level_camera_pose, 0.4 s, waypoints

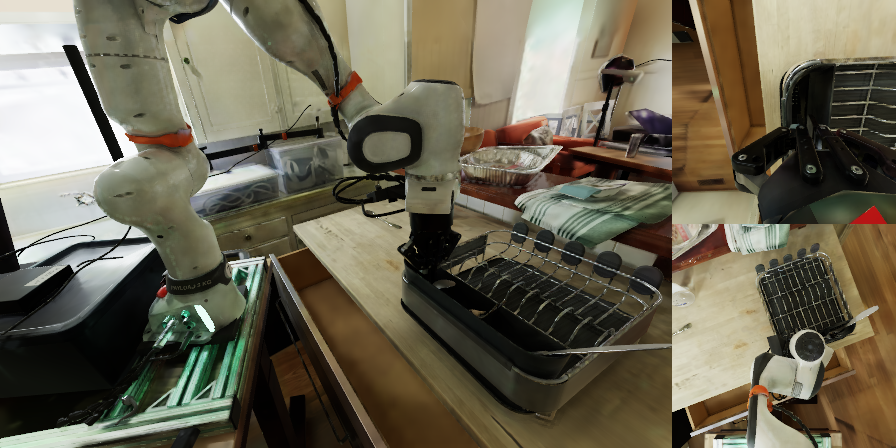R 147 349 444, 0 100 0, 92 0 38, 11. Camera 497, -5 44 90, 99 11 0
R537587361500600500592500538011

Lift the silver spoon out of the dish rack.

R537591360500600500592500539011
